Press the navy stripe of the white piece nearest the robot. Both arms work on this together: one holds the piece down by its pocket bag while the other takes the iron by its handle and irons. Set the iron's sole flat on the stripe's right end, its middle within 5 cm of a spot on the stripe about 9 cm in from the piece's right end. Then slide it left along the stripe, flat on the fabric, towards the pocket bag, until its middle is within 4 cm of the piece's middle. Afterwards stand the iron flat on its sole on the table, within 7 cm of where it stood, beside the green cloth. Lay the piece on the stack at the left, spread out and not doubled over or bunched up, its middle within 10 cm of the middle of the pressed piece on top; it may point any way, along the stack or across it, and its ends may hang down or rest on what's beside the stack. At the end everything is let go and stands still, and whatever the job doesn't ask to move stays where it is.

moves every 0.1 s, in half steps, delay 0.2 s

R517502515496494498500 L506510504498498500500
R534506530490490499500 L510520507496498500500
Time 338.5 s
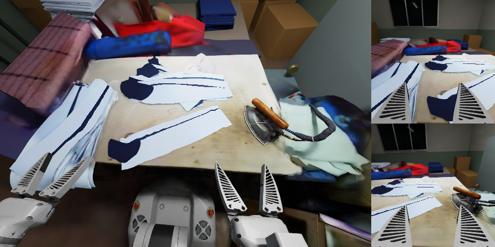C563 R534593266503536593600504495119e508543106 L409593274507536593600499492119e396539111

R562506560484480495488 L519538513492496500500
R579506581480474493488 L525550516490496501500
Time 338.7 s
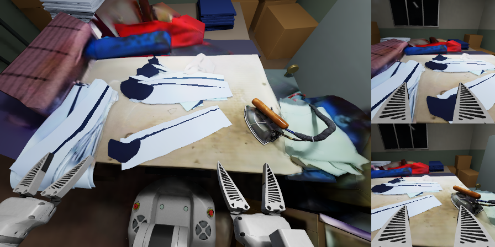C563 R537594267502539592600503497119e511548109 L410594274507537593600499493119e396540112

R592500598480470493483 L534564524488494501500
R599498604478468493490 L536572528486492503500
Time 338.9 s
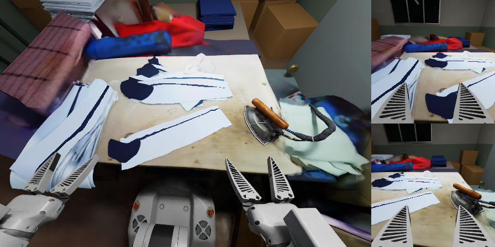C563 R544597272495546589600502504109e520562119 L412598275505540592600499495119e397545114

R603498604477468491484 L538574530486492503493
R604498600475468490490e710436655 L536570530486492501493
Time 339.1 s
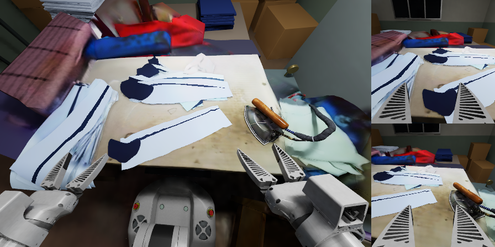C563 R553598281486554583599501515098e539576137 L415605277503544590600499497119e398551117

R598502586477470489486e672404626 L530560526488494501495
R593504578479472487492 L524548525490494501500
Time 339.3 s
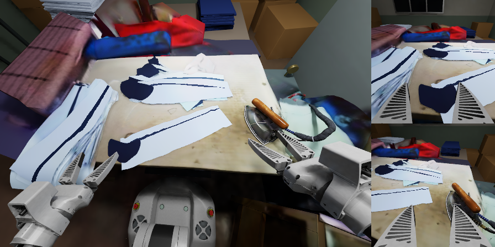C563 R562600290478561576597502526087e560575154 L419613280500549587600499500113e400559122

R589514579490484493500 L517534517494496500500
R597520584498496494500 L513522513496496500500
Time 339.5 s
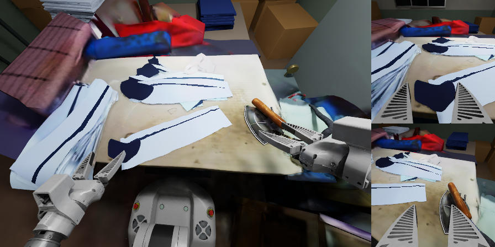C563 R570602297472568568593502536078e575567166 L422619282499552585600499502111e403565127

R572518564 L504512506
R553506547 L500504502e491506509
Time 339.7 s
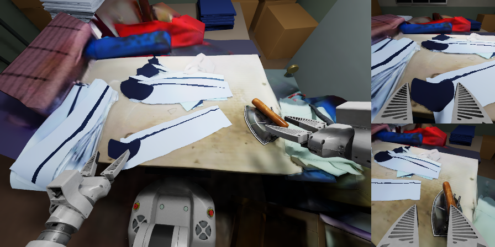C563 R577604303470571564592502540075e581561173 L424621283498554584600499503111e405567129

R526500524 Le486502505
R511496511
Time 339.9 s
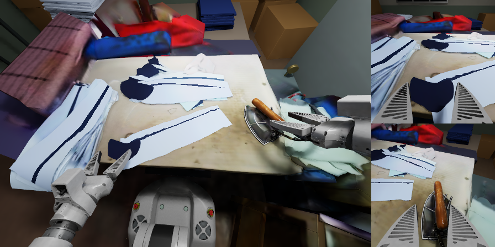C563 R585607310471571564592501540075e583558179 L424623284497555584600499504111e405569131

R500496504
hold
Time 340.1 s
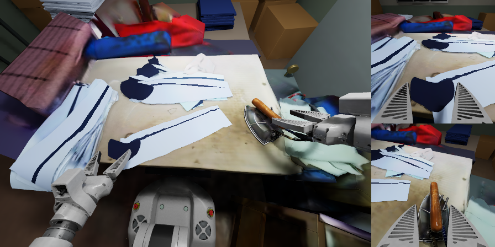C563 R587607312471571564592501540075e584558181 L424623284497555584600500504111e404569131

hold
R499514510 L499520514494500500472
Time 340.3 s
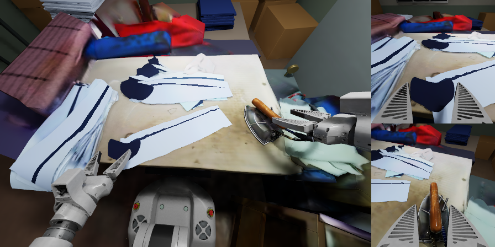C563 R587607312471571565592501540075e584558181 L424623284497555584600500504111e404569131

R497528518500496500500 L496542526488500501472
R498536528502496500493 L498548532486500499462
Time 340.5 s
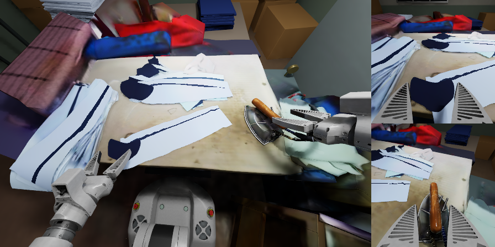C563 R587607312471571565592501540075e584558181 L424623284497555584600500504111e404569131

R498536534502496500493 L500542532486500499478
R498530530 L503532524492502499489
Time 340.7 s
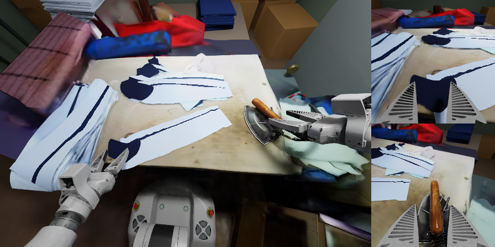C563 R586612314470571563591501541074e583559183 L423629286496559580600501504073e405574137

R500518526 L503524516e489512519
R497518520 L502524506
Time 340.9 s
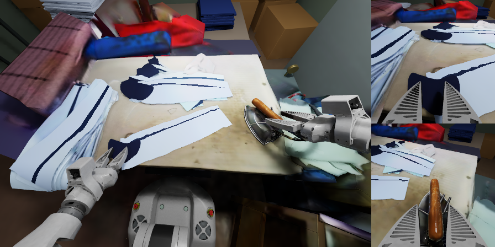C563 R586616316469571563590501543068e582560185 L423633289496563578600501504054e406577142

R497520516 L498522506
R499510510502500500460 L500514504
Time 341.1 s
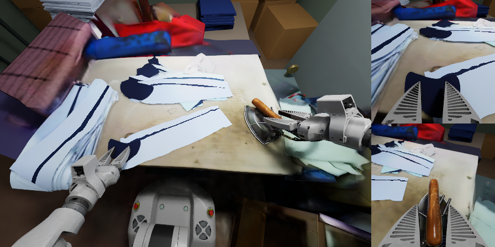C563 R586618318469571563590501543068e582560187 L424635290497564577600500504055e406578143

R500502506502500500460 L500506502
R500500502502500500460 L500504498
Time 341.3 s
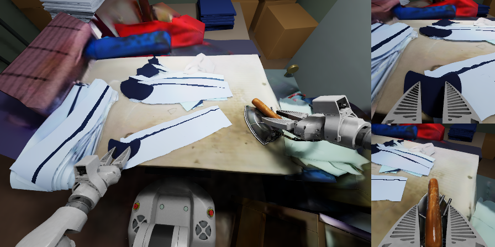C563 R585620319469571563590501543059e581561188 L423637290497563577600500504055e405578144

R500500502500500500465
R500500502500502500465
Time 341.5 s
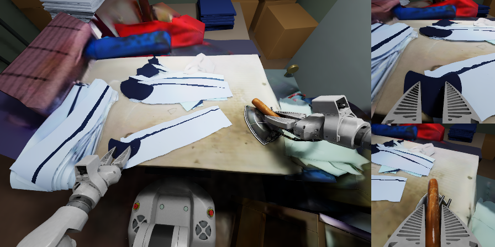C563 R585620320469571564590501543036e581561188 L423637290497563578600500504055e405578144

R500500500500502500465
hold
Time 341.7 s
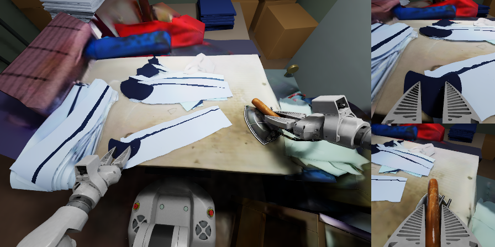C563 R585620320469571564590501543036e581561188 L423637290497563578600500504055e405578144

hold
hold
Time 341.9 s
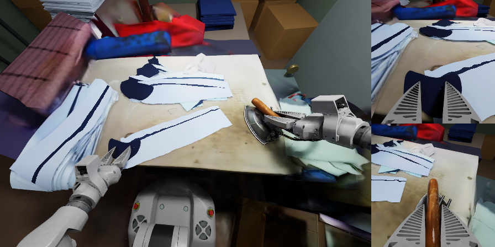C563 R585620320470571564590500543036e581562188 L423637290497563578600500503055e405578144

hold
R500480500
R498460500
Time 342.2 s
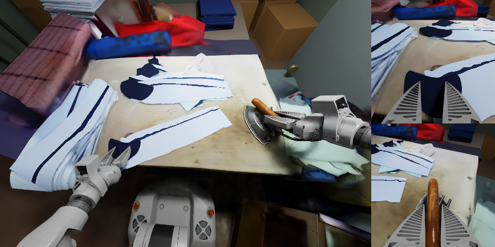C563 R585620320470571564590500543036e581562188 L423637290497563578600500503055e405578144

R474446508502496500490
R451440515504494500490
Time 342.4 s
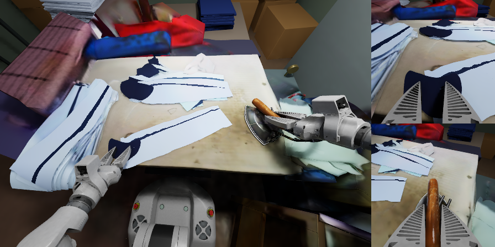C563 R585620319470571563591501542036e581561188 L423637290497563578600500503055e405578144

R429458518504478502490
R425468523506464504490
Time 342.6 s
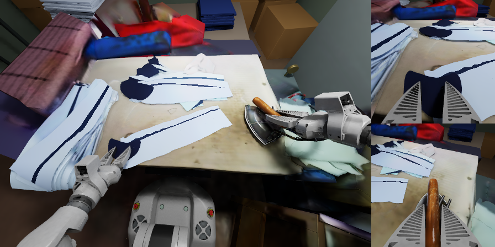C563 R583616319470572562591501542036e582560188 L423637290497563578600500503055e405578144

R398474528508454503490
R380466540510452503490
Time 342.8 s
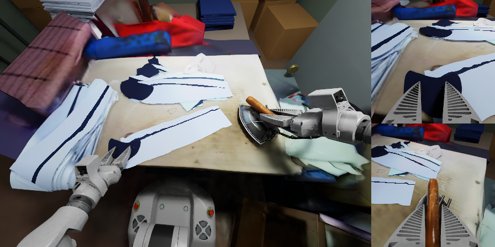C563 R575615319463572559587503550036e582559190 L423637290497563578600500503055e405578144

R362462541510450505490
R361460545510450505490
